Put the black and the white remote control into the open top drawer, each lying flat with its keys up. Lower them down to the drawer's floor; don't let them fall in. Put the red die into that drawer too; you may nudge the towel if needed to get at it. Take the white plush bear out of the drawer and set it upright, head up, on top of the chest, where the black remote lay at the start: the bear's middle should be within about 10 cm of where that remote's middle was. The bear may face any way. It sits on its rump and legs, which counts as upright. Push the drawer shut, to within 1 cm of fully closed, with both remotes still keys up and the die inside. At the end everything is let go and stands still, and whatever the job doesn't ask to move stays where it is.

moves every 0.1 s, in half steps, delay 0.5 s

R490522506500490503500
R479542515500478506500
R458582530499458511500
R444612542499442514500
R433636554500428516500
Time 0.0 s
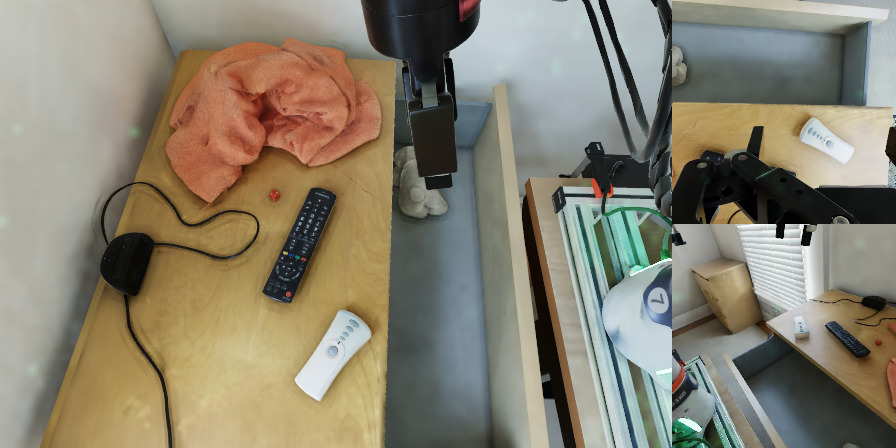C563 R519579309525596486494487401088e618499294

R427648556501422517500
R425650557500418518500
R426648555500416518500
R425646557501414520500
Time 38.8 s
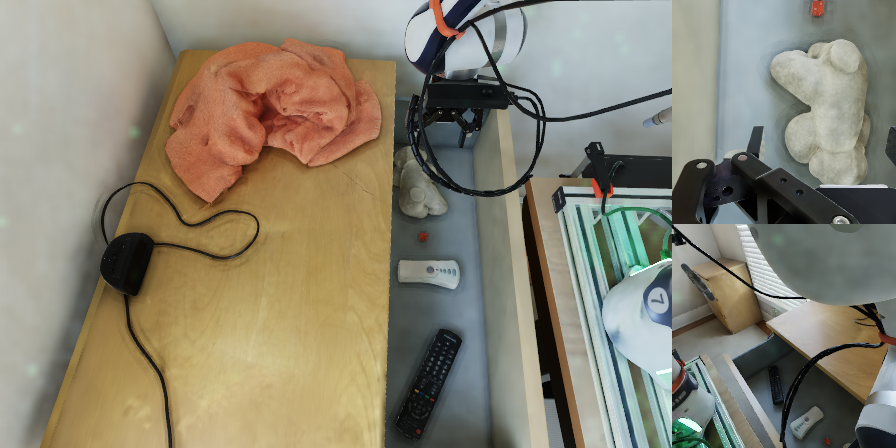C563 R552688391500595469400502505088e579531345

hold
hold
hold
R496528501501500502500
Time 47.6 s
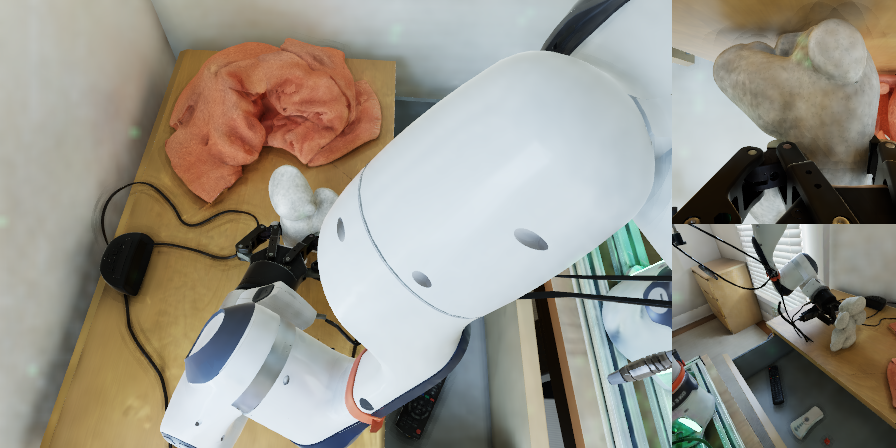C563 R482649330526530592404502527044e545542284

R497508500
R499508498
R499508498
R499506498496498501540
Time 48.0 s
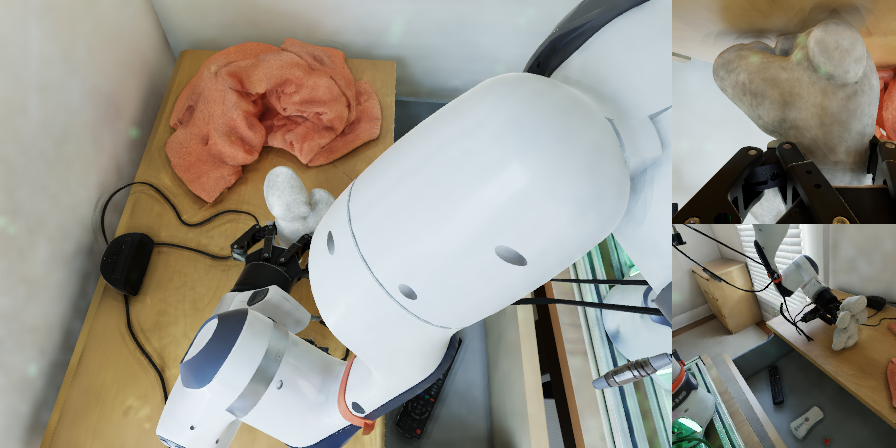C563 R481650331527528592404501528044e544544283

R499506498496498501540
R499504498496498501540
R499502498496498501537
R494490477496498501528
R487478456497498503520
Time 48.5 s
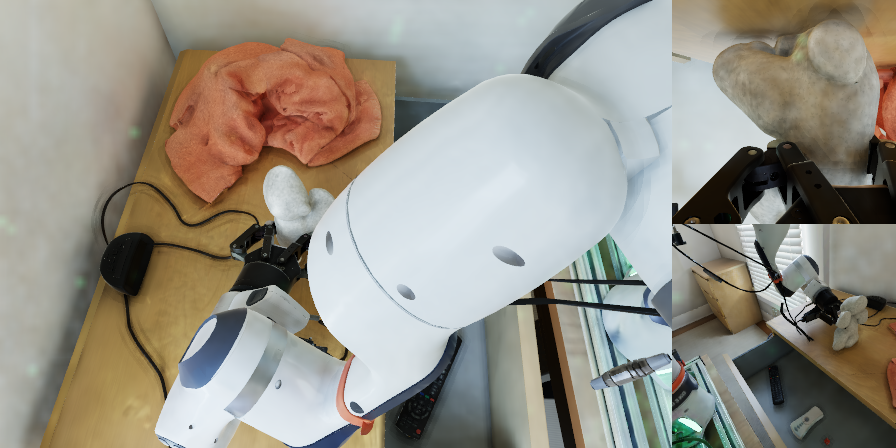C563 R481650331527528592404501528044e544544283

R481460412490492498511
R479444379486488493500
R492436366470474483500
R509430367458462475500
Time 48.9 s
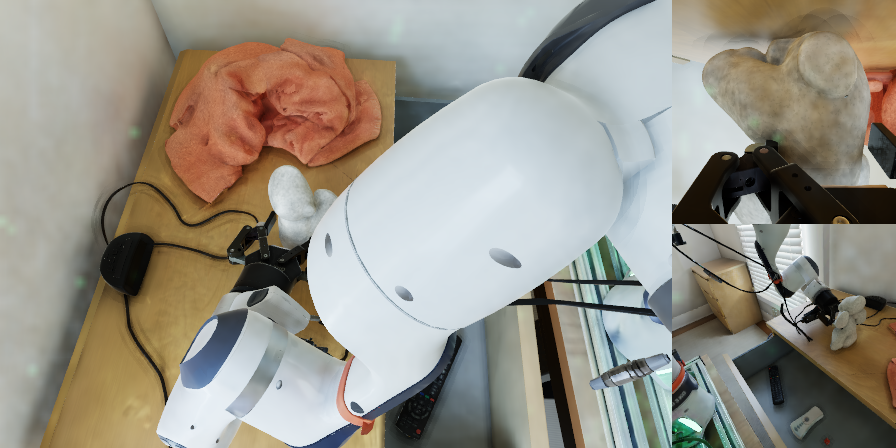C563 R481650330526529592404501527078e544544283

R524432389449452470500e600360510
R538436411443446467500
R550442432442442465500
R560448441442440465500
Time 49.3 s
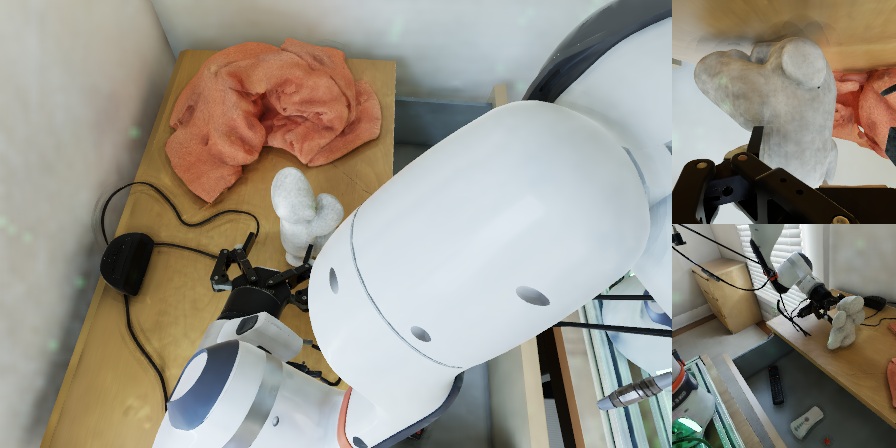C563 R475648316518533593402502519088e546541280

R568454451440440466500
R572456455442440468500
R578458466445438468500
R582460473445438468500
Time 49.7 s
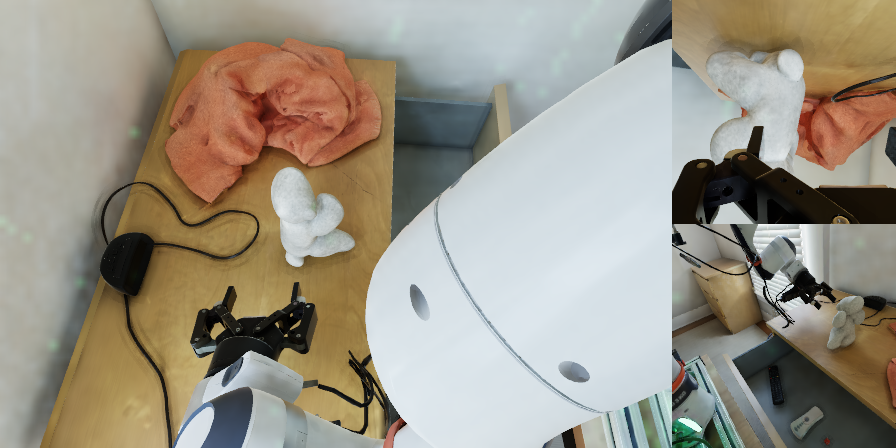C563 R473641296499556583403518486088e557527280

R595470498446438470492
R605476519446438473492
R620490569454446479487
R630500608462454485494
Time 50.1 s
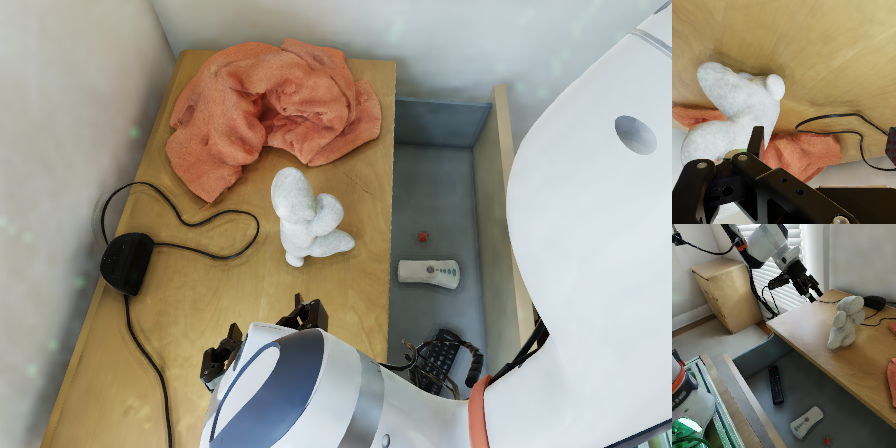C563 R476638288488579560416523452088e571513286

R630512636474468491489
R626518647482478494495
R619522645486482499490
R614522642487486500495
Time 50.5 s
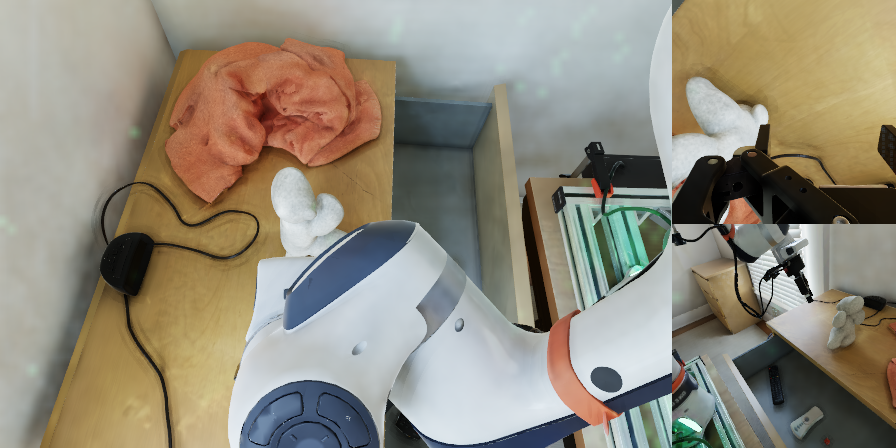C563 R486638291487594532437517424076e584506291

R611522642487486500489
R609522639489488499494
R610522635489486499488
R609522630490486501494
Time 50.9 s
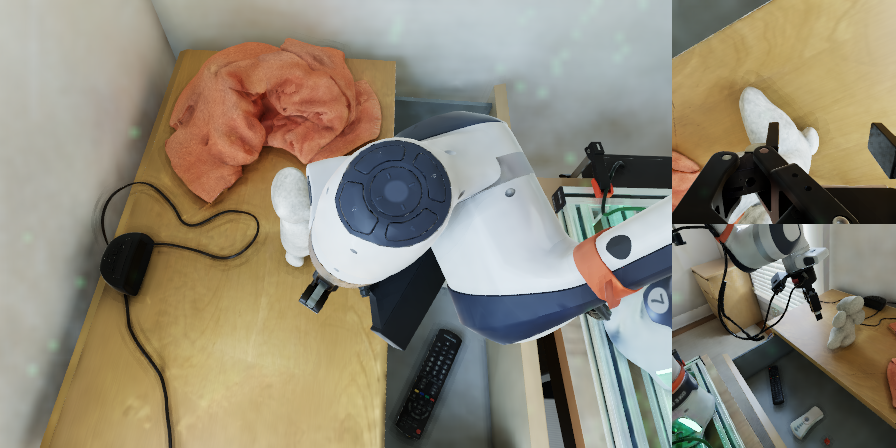C563 R499643311489597521446512416068e592503295

R617524621490486501486
R623526616490484501491
R637524604491484502485
R645520598493482501492
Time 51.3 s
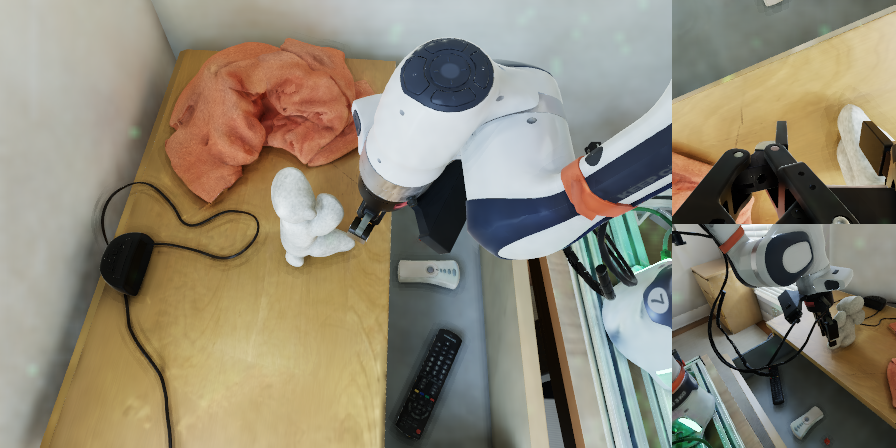C563 R513648335491598515452509413057e595502300

R656514583496482501484
R663510570496480501491
R670506553497480503483
R674500539497480503491
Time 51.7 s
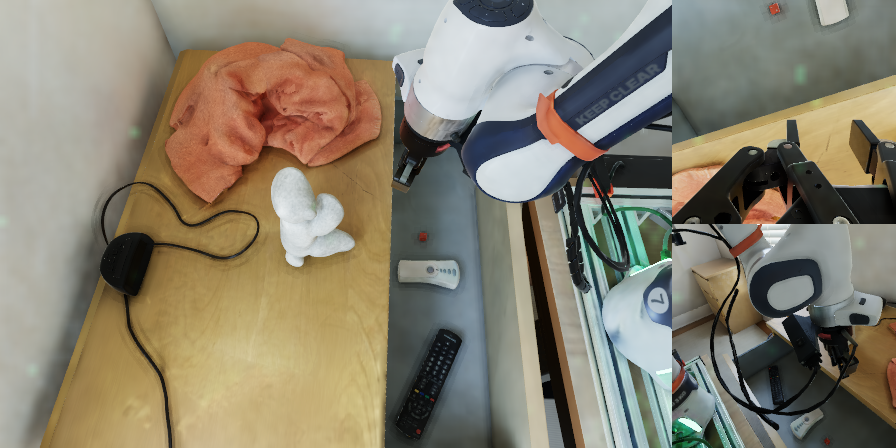C563 R533653357492599508459504409039e596503305

R676500530495480504483
R674498521497480505491
R660526510495482507486
R643554503495484507494
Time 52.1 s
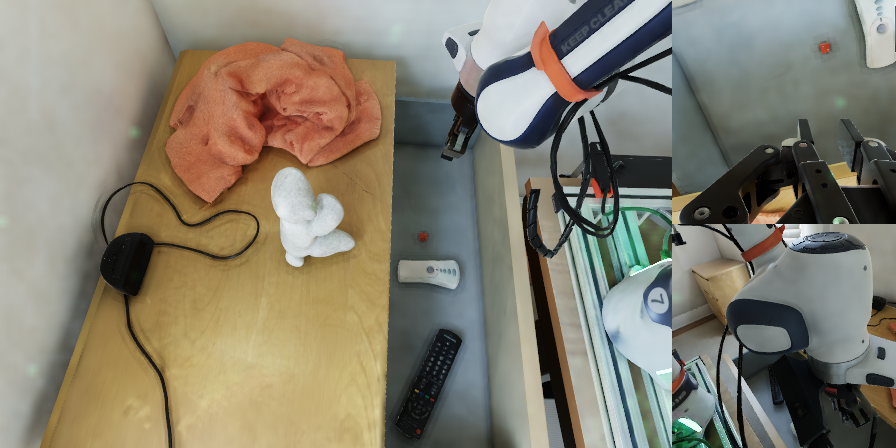C563 R553656370493600505466502406025e599503309

R604592493497488505493
R579626494498490501500e410574626
R551636499499492498500e408588640
R534640500499494496500e422600644
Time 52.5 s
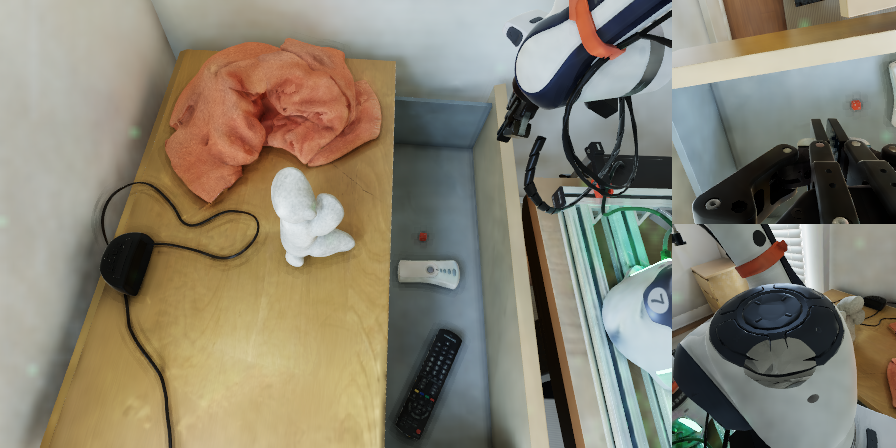C563 R580659378494600503475501403007e602503313

R524620501499496496500
R518590503
R514548507
R509516508
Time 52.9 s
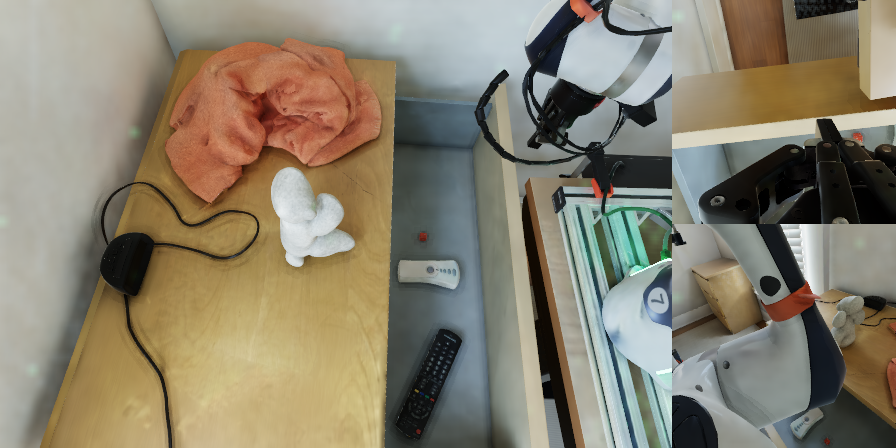C563 R593672377489599501480499402000e595510325

R508496506
R507486502
R508484501
R509484498
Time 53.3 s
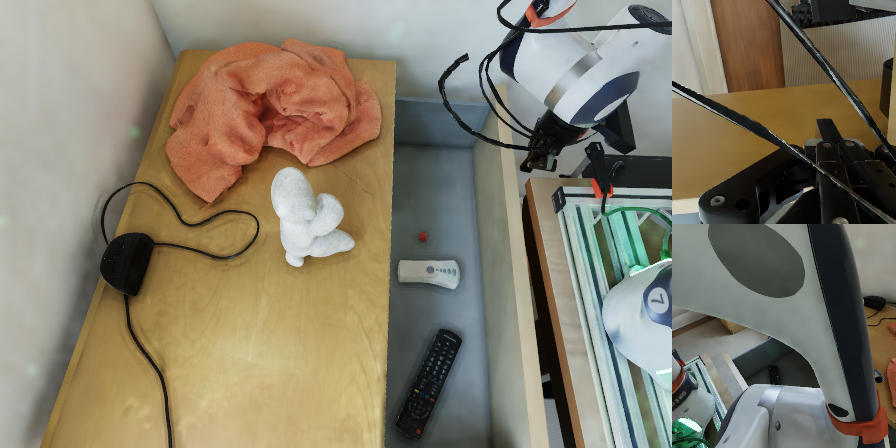C563 R594687377491600498482497402000e588520338

R506486498
R502486496
R499488493
R498492491
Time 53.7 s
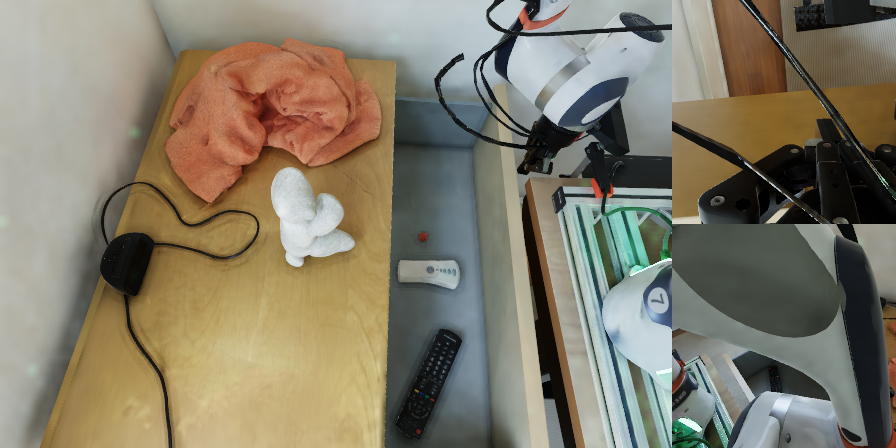C563 R595688378492600499482498402000e587522340

R499496493
R500498494
hold
hold
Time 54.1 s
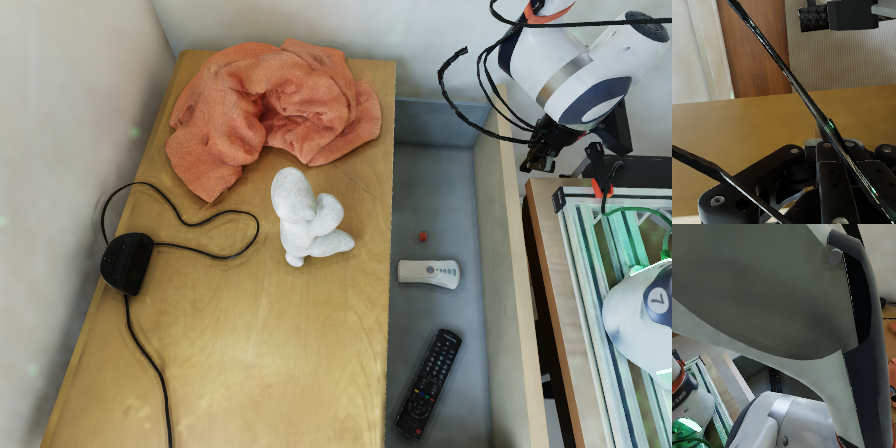C563 R595686378491600501481499402000e589521340

hold
hold
hold
hold
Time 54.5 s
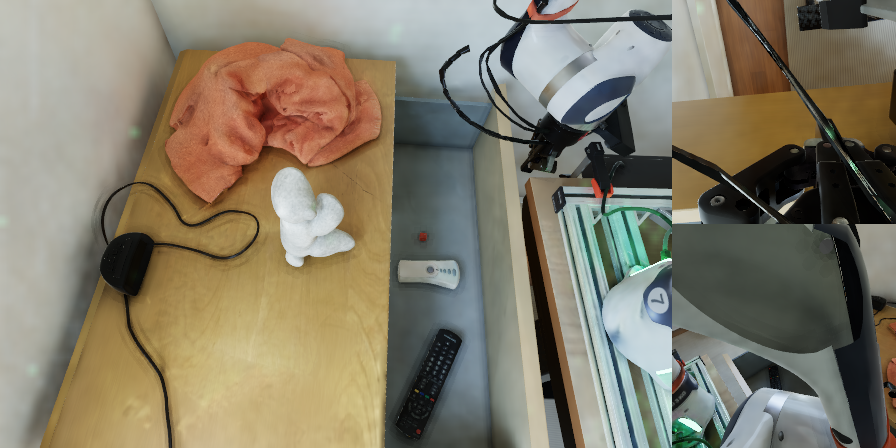C563 R595686377491600501481499402000e589520339

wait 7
R483502504500500503500
R467502504
R441504508501500510500
R418504508500502516500
R401504510500504518500
R391504510500504521500
R370506513499502527500
R351506515500502531500
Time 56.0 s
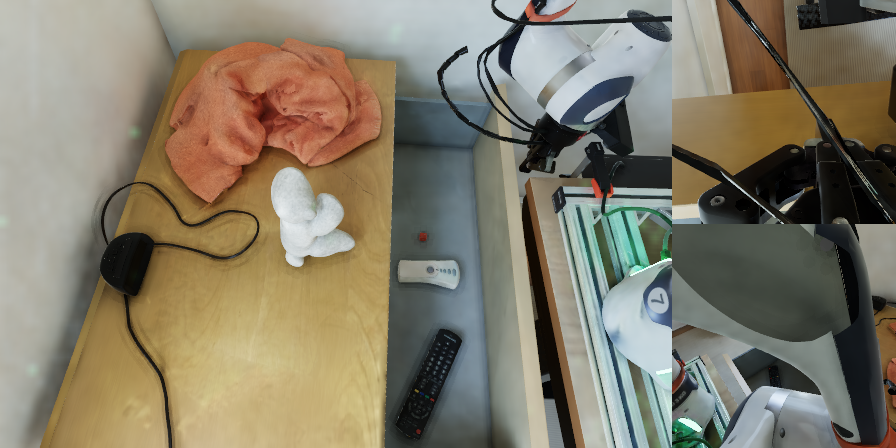C563 R593686377490600501482499402000e588520338

R343506515500500531500
R341504516500500531500
R345504515500498531500
R351506515500498531500
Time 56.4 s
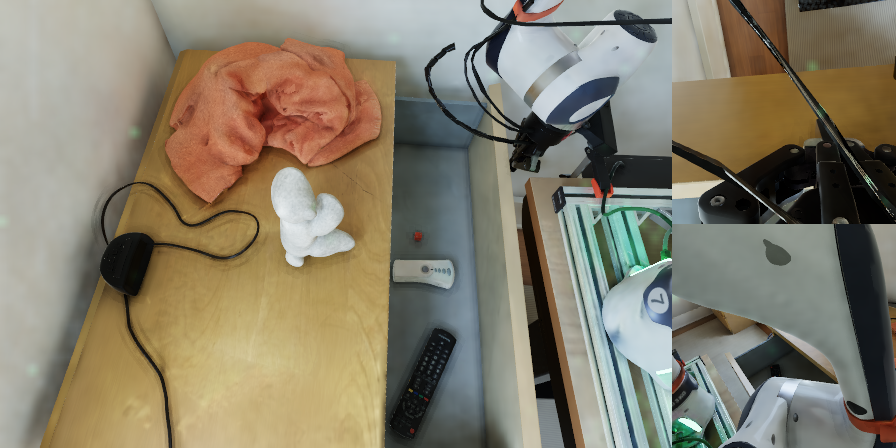C563 R582686378484599502481499402000e586520338

R357506516500498531500
R362508516502498530500
R368508517500498528500e467528507
R372508516502498527500e465528505
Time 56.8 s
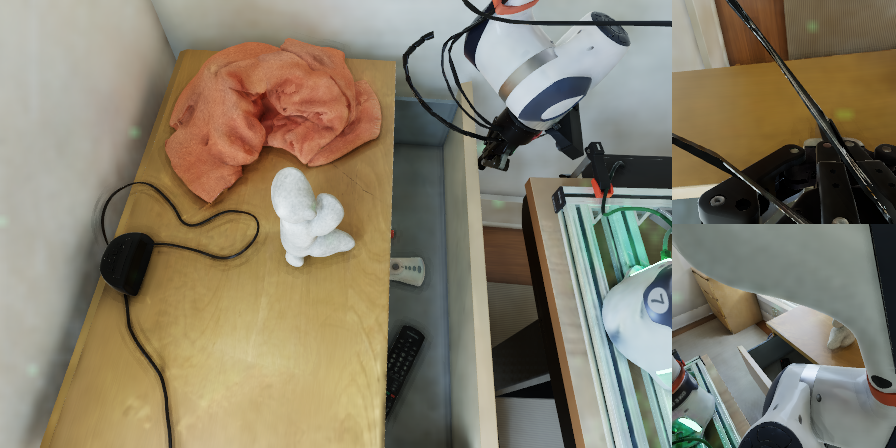C563 R566685380475597502481497402000e584521337

R379508515501498526500
R387508514501498523500
R397508514501498523500
R404506513501500520500
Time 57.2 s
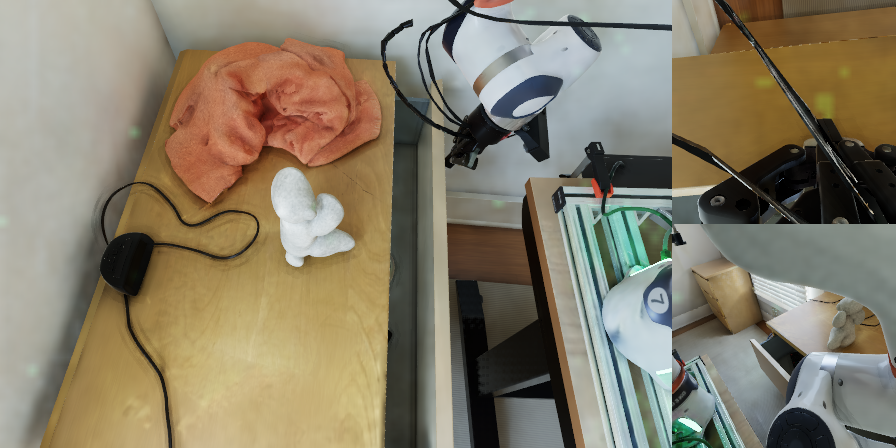C563 R551685381465594503481496402000e581523338

R411506512501500520500
R418506511500500518500
R425506511501498517500
R430506509501498517500
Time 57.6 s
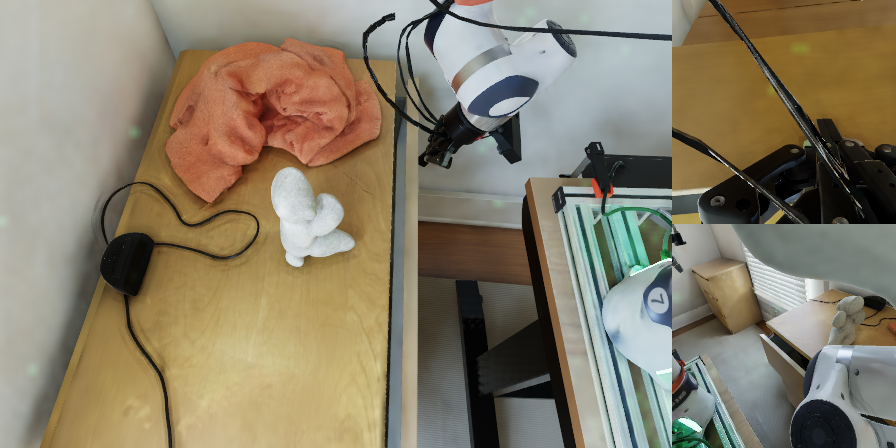C563 R537685382457590503482495402000e578525338

R438506510502498514500
R444506508500500513500e478518502
R452506509500500513500e480516501
R460506508501500510500
